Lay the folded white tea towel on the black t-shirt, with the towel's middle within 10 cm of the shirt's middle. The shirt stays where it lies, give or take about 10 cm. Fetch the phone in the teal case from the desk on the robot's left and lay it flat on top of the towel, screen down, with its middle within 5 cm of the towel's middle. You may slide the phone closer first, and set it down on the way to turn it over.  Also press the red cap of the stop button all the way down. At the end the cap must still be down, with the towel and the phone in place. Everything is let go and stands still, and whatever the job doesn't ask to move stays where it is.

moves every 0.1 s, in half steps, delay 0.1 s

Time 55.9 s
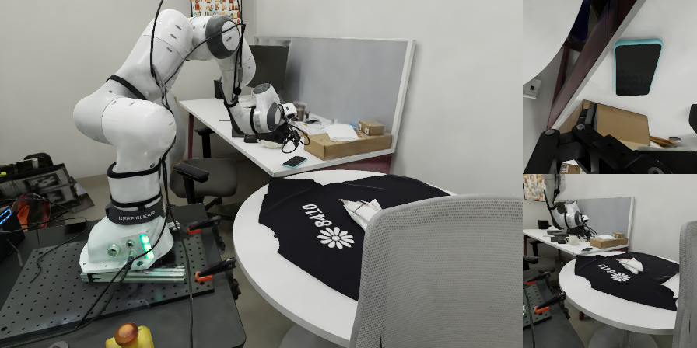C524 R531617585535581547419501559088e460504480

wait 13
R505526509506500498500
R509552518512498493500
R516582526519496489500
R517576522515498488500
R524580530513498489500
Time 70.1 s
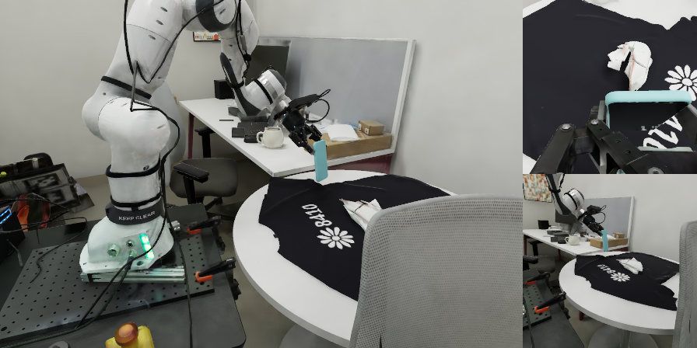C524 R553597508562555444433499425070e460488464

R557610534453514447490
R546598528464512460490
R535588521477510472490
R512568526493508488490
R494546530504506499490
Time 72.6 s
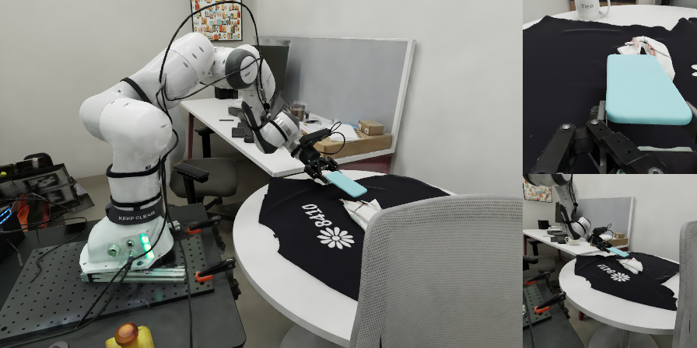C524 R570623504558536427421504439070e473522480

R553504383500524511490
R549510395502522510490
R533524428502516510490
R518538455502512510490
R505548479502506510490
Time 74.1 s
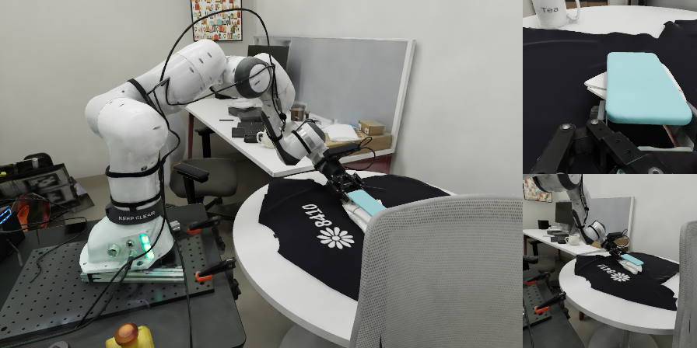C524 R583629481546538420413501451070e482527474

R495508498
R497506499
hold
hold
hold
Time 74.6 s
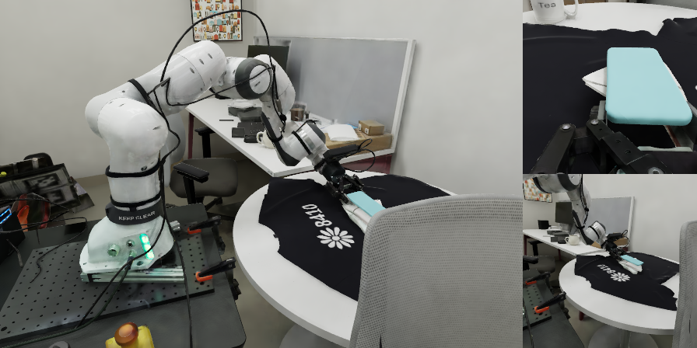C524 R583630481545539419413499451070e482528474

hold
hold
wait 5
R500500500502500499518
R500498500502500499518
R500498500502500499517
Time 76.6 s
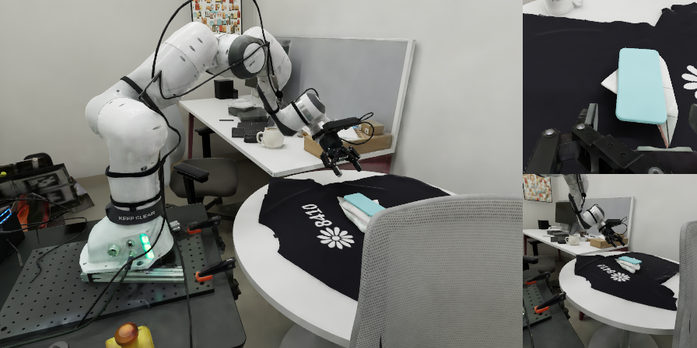C524 R578609496540558429412501452088e478512471

R467430493516496513500
R471476485505496507500
R475504486500496504500
R479508489
R484500491
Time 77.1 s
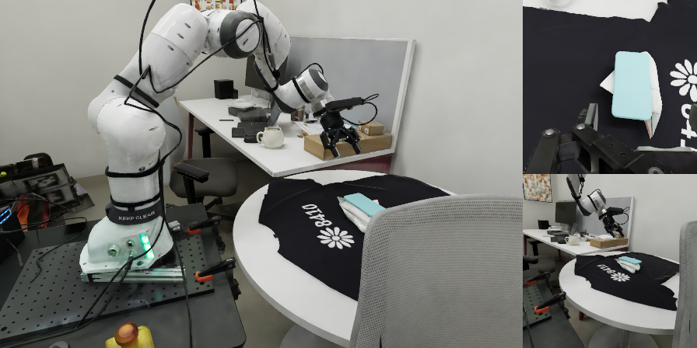C524 R576598497536567435412501452088e475500464

R491490493
R496484495
R500484496
R501490497
R501496497
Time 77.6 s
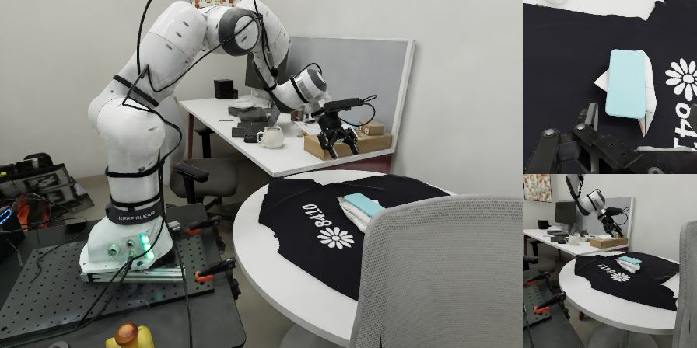C524 R574597496535568435412500452088e475498463

R504502499
R504504500
R504504500
R503502503
R503502503
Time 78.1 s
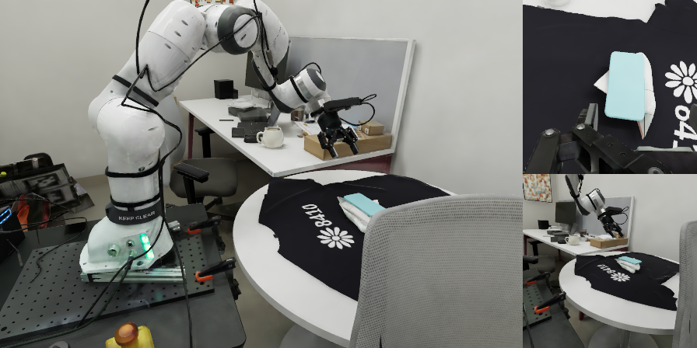C524 R574597496536567435413500451088e474498463

R503504503
R503504503
R503504503
R503504503
R503504503
R503502503
R503502503
R503500503
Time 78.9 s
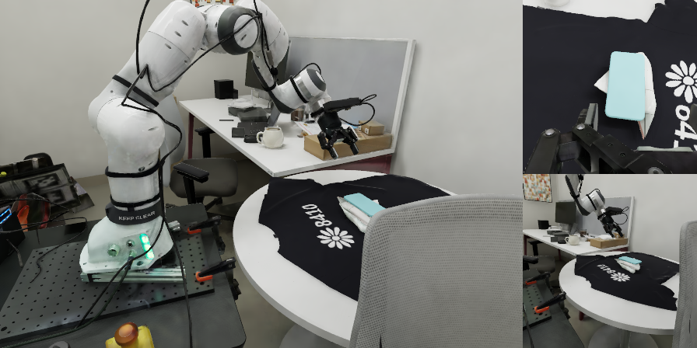C524 R574597496536567435413500451088e474498463

R503500503
R503500503
hold
hold
hold
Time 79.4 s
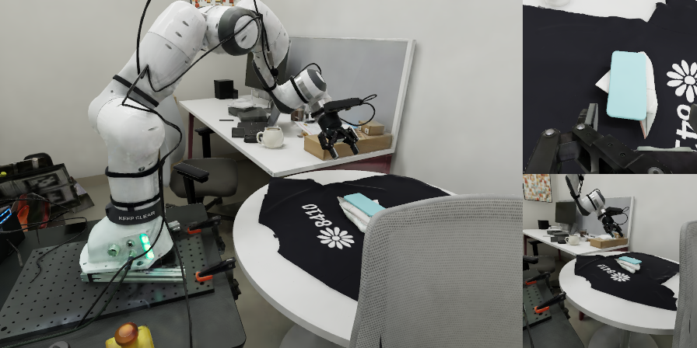C524 R574597496536567435413500451088e475498463

hold
hold
R476494447507514502460
R457492394517528505460
R432488346524540506460
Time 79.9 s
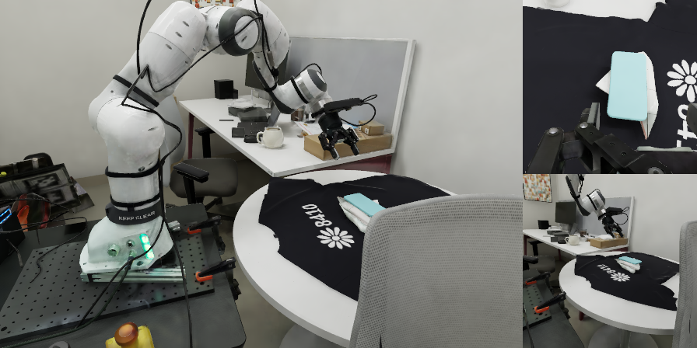C524 R574598495535567435411501454079e475497461

R416482318531544508460
R402476310534546506460
R392474312534546506460
R385476314534548505460
R382480320534548505465
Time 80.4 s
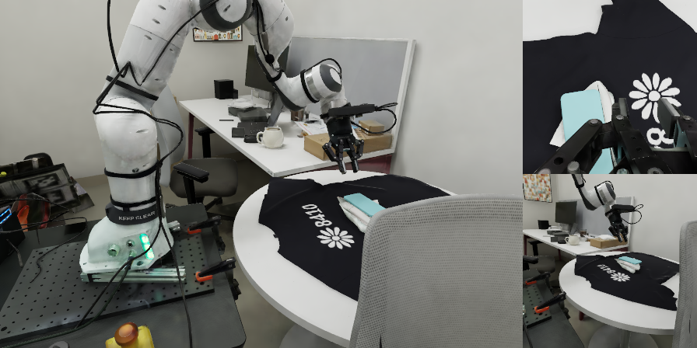C524 R566596464515578439402503480030e471484446

R382482324536548504475
R381484329536548504485
R377484334536548504495
R375486339537546503500
R367488349537544503500
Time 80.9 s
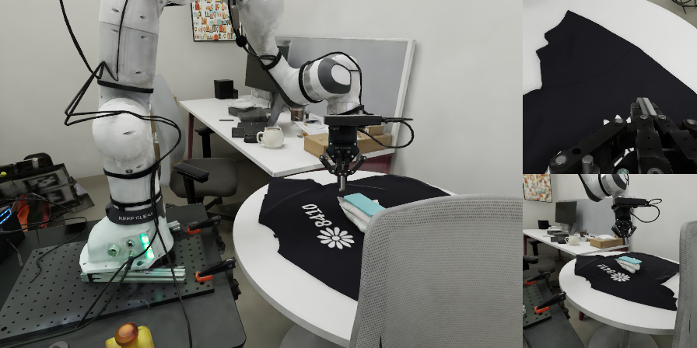C524 R551594430495588452401502513000e458472429

R361490355539544503500
R353492367539544503500
R348494377541544502500
R340498391540544500500
R336500403540546500500
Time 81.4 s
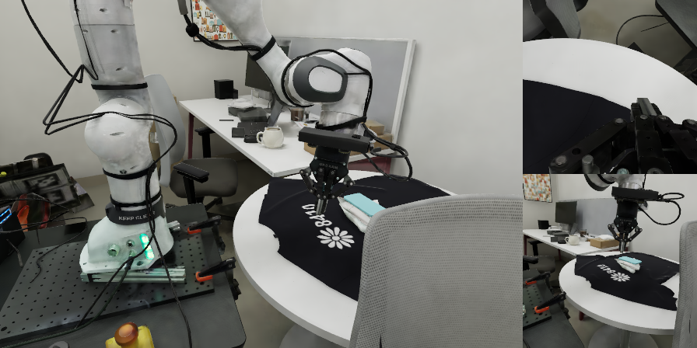C524 R530593399480594473410493543000e443466418

R329504418540544498500
R325506430540544498500
R318506446539544496500
R316508457539544496500
R315508466539542496500
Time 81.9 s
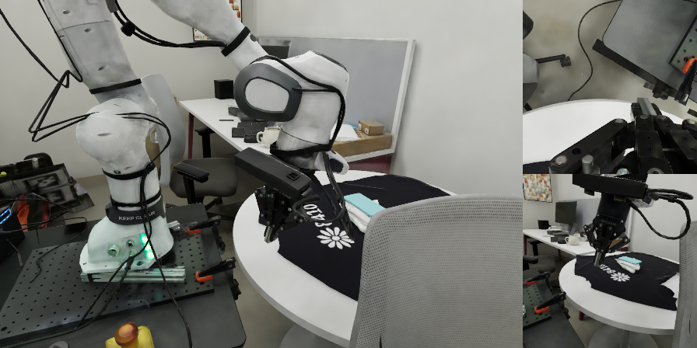C524 R501594377473596498428481567000e425464411

R317508472541542496500
R322508474540542494500
R326510473538540492500
R329510469536540493500
R331512469534540494500
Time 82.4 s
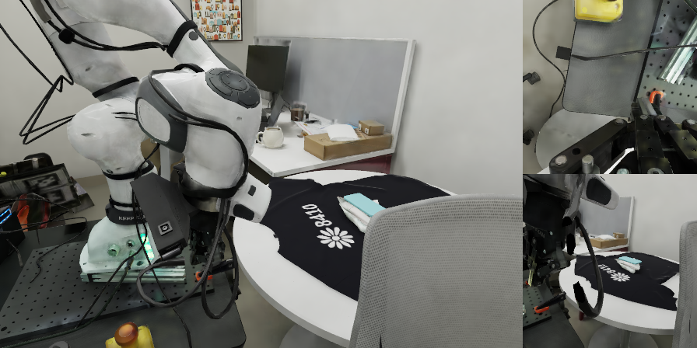C524 R467596364475593525452465581000e408465410

R384510487525526493500
R439504503517512494500
R484500514509500497500
R501498519508494497500
R503498520508494497500
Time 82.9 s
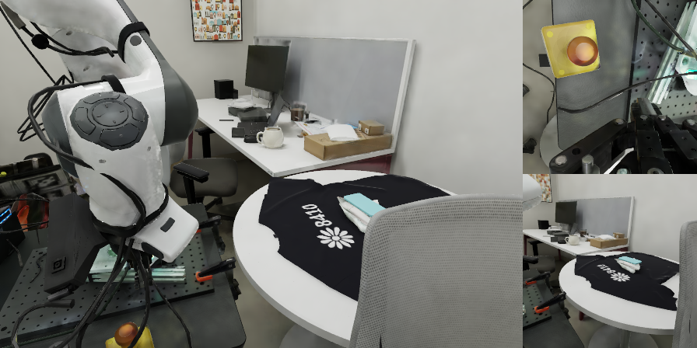C524 R448598359481591538465458584000e403466412

R502498518507494495500
R504498516505496496500
R505500513505498496500
R504500511
R505500509
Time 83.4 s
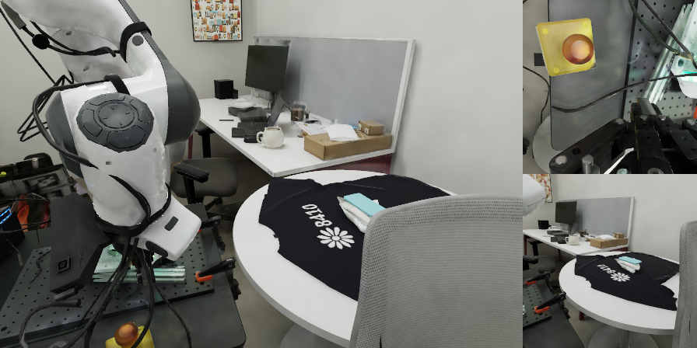C524 R448597360480590539463456582000e403467411

R505500507
R504500505
R504500505
R501502504
hold
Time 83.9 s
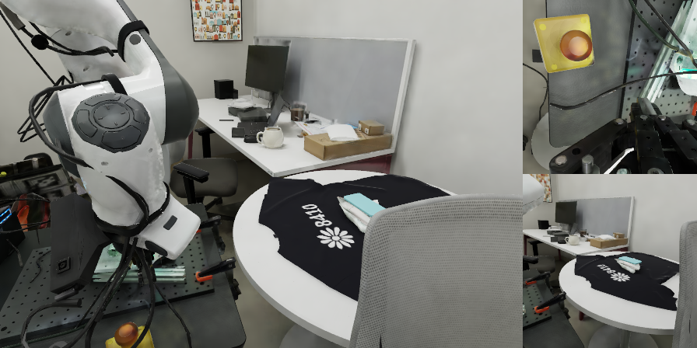C524 R449597361481590540462456581000e402467411

hold
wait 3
R498504490498500501500e513496501
R489516470496502501500e551488498
R477538444494502502500e601482484
R458566422495502504500e650480462
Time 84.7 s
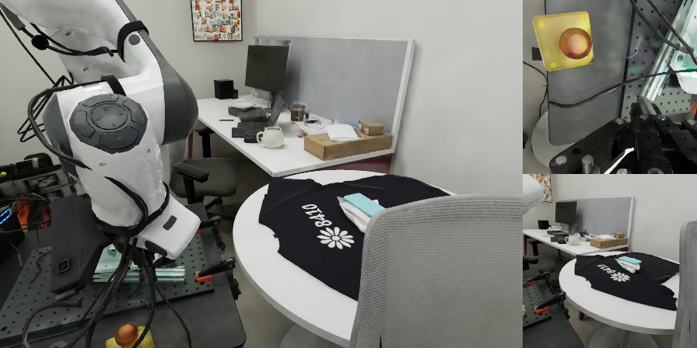C524 R449598360483590540462456582000e404467411

R445592416498498507500e681488429
R441606426503496509500e679502402
R449598444505494509500e647512401
R467572463505494509500e601516420
R482544475505494507500
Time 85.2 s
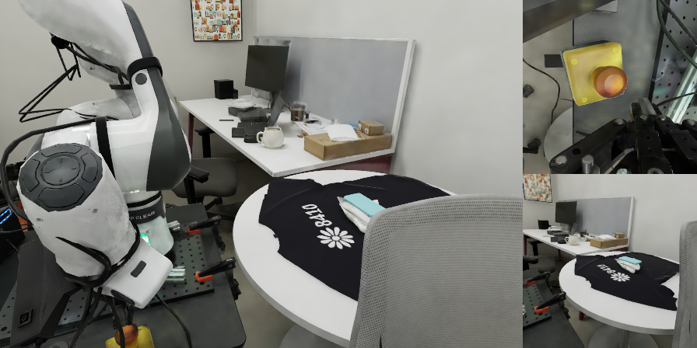C524 R442610350485591539463458583000e424465405

R495522481
R498510484
R499508485
R498508488
R497508491
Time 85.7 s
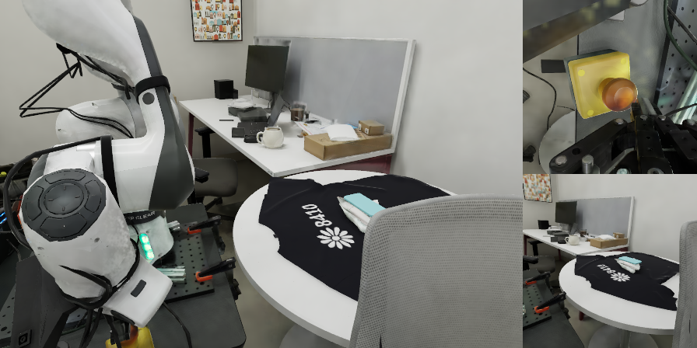C524 R441613349482590540463456582000e430466400

R497508492
R499506496
R499504498
hold
hold
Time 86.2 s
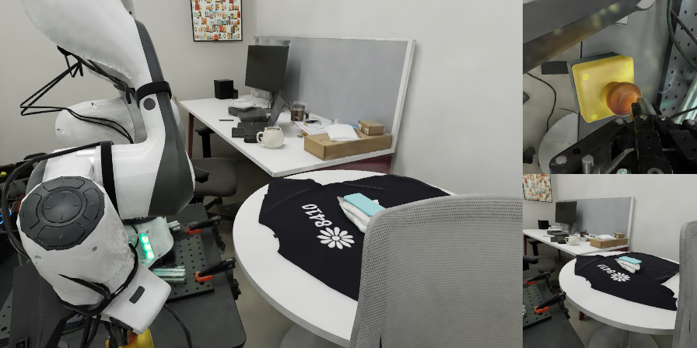C524 R440615348481590540462455581000e431466398

R500510500
R502522499
R500532500
R499538503
R499538503
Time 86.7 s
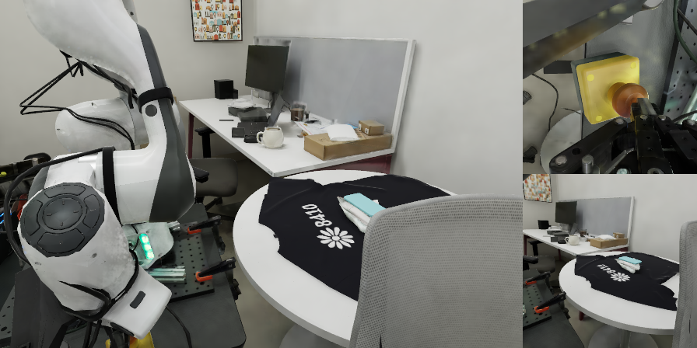C524 R441617347482590540462456582000e433467396

R499538503
R499538503
R499542503
R499542503
R497542503
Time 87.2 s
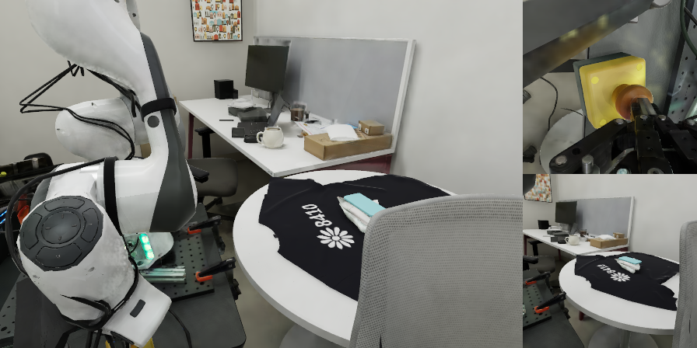C524 R441619347483590541462456581000e435468394

R497542503
R497542503
R497542503
R497542503
R497542503
R498542505
R498508505498500505540
R496474506498500505540
R507440508498500505540
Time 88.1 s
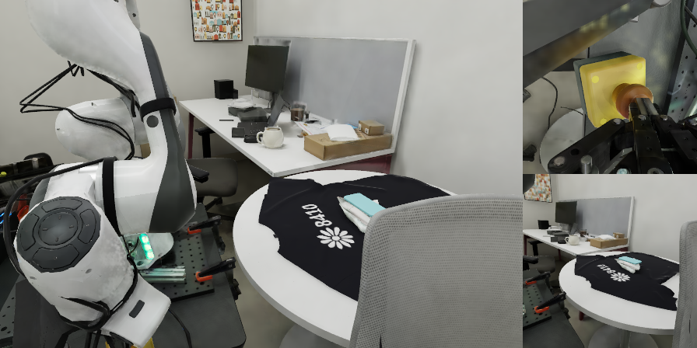C524 R441619347484590541462456581008e435468395

R514406514498500505540
R539376526498500505540
R561360533497502503540
R550392533495502504540
R527430526495502504538
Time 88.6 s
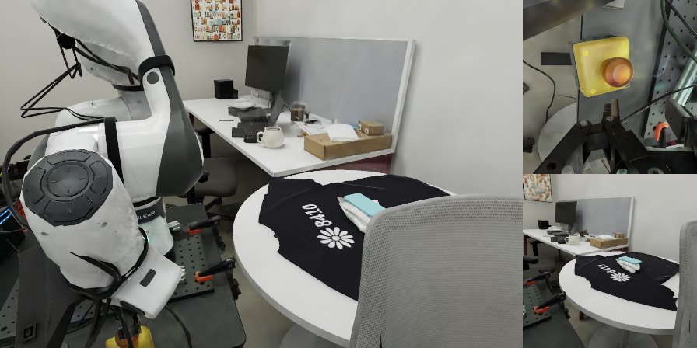C524 R447605348484590541461456581054e428465403

R501464521496502506529
R488486519498502507520
R485494518499502509510
R485494518499502509500
R491494516500502506500
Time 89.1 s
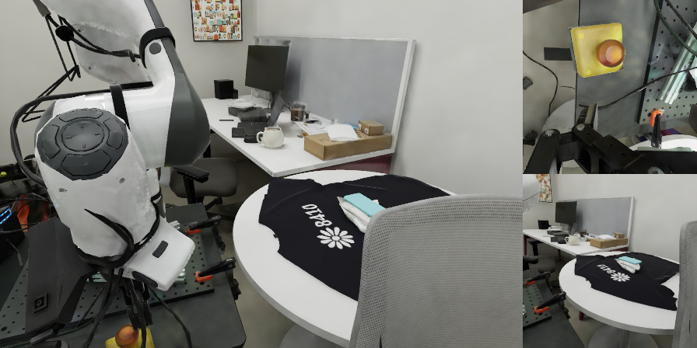C524 R450599349483590540461457581088e423464408

R496492512
R498494507
R499496503
hold
hold
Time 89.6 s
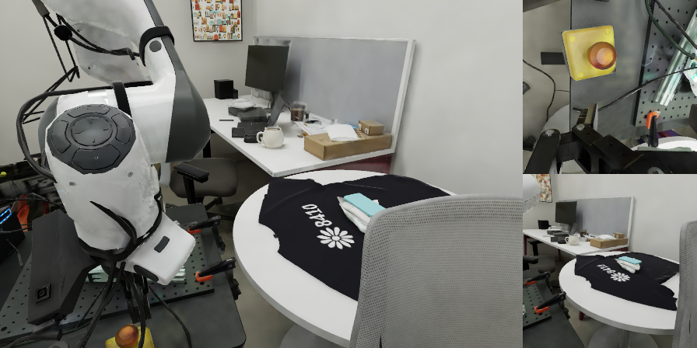C524 R449598351482590540463456582088e421464410

hold
hold
hold
hold
hold
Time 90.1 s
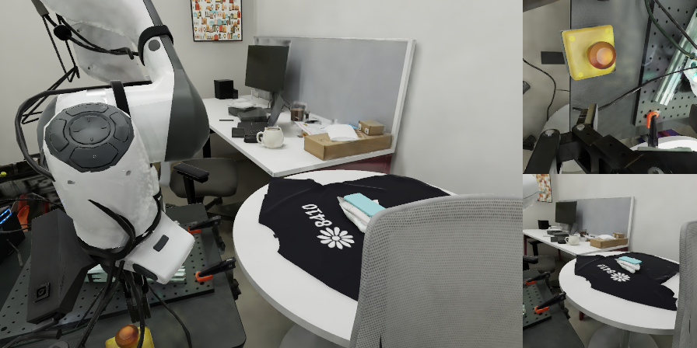C524 R449598351482590540463456582088e421464410

hold
hold
hold
hold
hold
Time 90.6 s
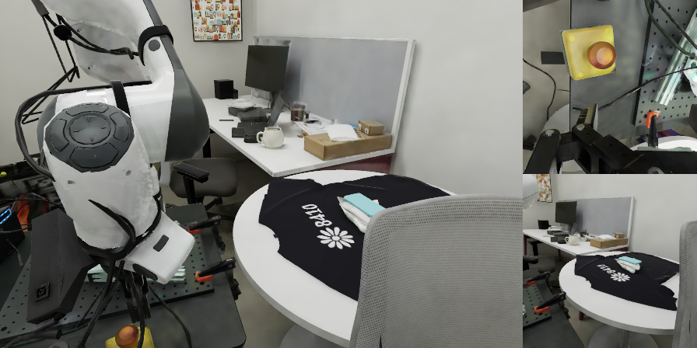C524 R449598351482590540463456582088e421464410

hold
hold
hold
hold
hold
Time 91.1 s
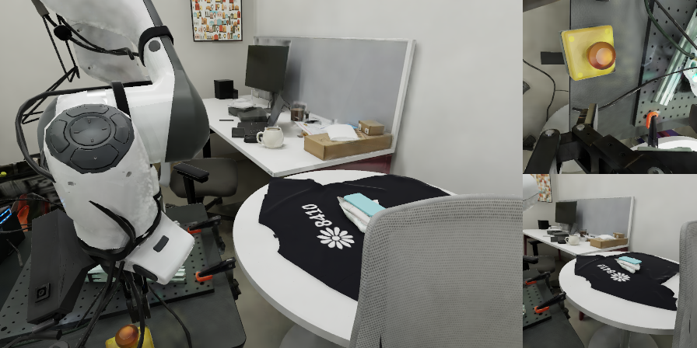C524 R449598351482590540463456582088e421464410

done
